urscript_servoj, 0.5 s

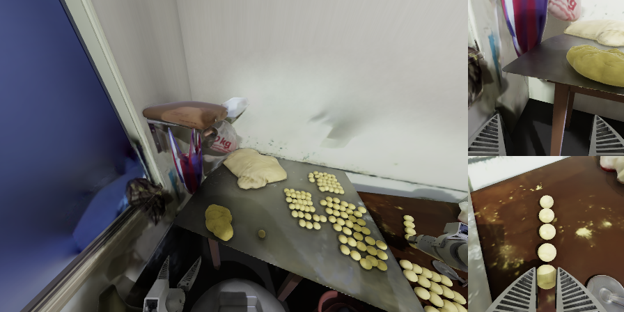R joints -86 -32 53 -107 69 -57 -29, 313 -744 41, 46 -47 -75, -72 -69 0, 25. L joints 120 0 -1 -120 -1 -16 -2, 274 228 -1, 91 -2 -42, -1 -100 1, 119. Base. Camera 52 26 647, 84 0 -54, 0 -100 0
servoj([-1.4928, -0.5561, 0.9297, -1.8646, 1.2090, -0.9993, -0.5047]) # right
rq_move(201) # right
servoj([2.0997, 0.0036, -0.0109, -2.0945, -0.0187, -0.2744, -0.0289]) # left
rq_move(3) # left
set_base([0.000, 0.000, 0.0000])

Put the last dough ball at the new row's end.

servoj([-1.4844, -0.5639, 0.8820, -1.8097, 1.1594, -0.9440, -0.4588]) # right
rq_move(204) # right
set_base([0.000, 0.000, 0.0001])
